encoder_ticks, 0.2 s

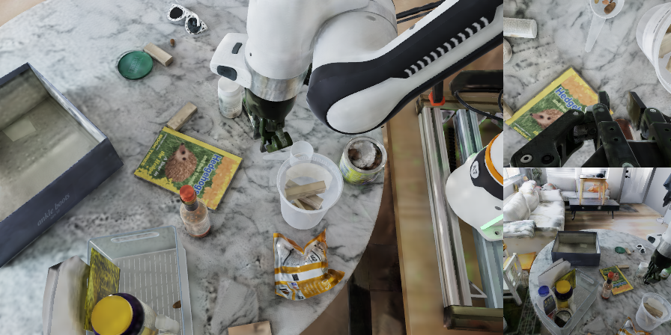R joints 3 -11 -6 -151 1 146 -32, 436 -16 165, 6 2 -100, -45 89 -1, 22. Camera 428 365 816, 3 -45 -89, -100 -7 0
2078,1919,1984,324,2065,3708,1687,22

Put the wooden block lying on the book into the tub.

2071,2056,1947,441,2093,3710,1535,23
